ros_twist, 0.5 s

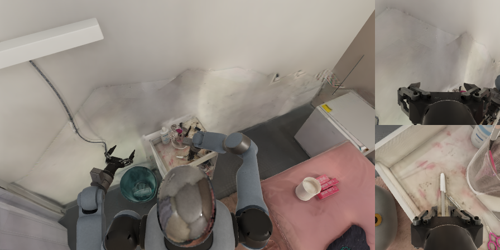R 540 -1 16, 5 24 -97, 98 -19 0, 25. L 418 317 427, 92 -28 -27, -28 -96 3, 103. Camera -101 -11 1398, 55 1 -83, -2 -100 -2

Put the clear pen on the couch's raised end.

right_twist: {linear: {x: 0.001, y: 0.000, z: 0.000}, angular: {x: 0.00, y: 0.00, z: 0.00}}
right_gripper: {position: 0.000}
left_twist: {linear: {x: 0.000, y: 0.000, z: 0.000}, angular: {x: 0.00, y: 0.00, z: 0.00}}
left_gripper: {position: 0.103}
